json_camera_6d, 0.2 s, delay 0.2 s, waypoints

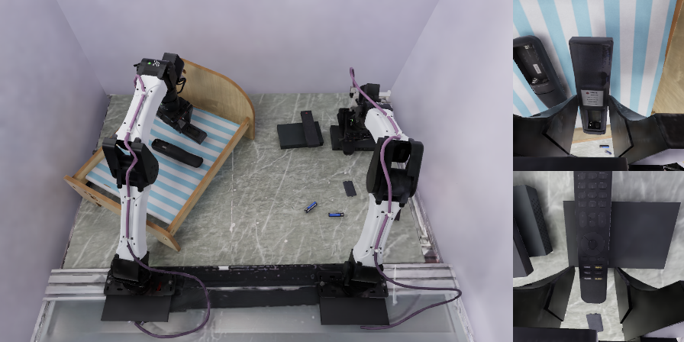R 329 -122 1105, -1 2 100, 100 2 1, 55. L -244 -153 1010, -14 31 94, 56 -76 33, 41. Camera 958, 2 -50 -86
{"right": {"position": [0.329, -0.122, 1.105], "rotation": [0.015, -1.000, 0.016, 1.000, 0.015, 0.007], "gripper": 0.055}, "left": {"position": [-0.244, -0.153, 1.010], "rotation": [-0.818, -0.570, 0.070, 0.558, -0.760, 0.335], "gripper": 0.041}}

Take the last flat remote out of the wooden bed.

{"right": {"position": [0.329, -0.125, 1.099], "rotation": [0.028, -1.000, 0.008, 1.000, 0.028, 0.003], "gripper": 0.055}, "left": {"position": [-0.245, -0.153, 1.011], "rotation": [-0.818, -0.569, 0.078, 0.558, -0.755, 0.345], "gripper": 0.000}}
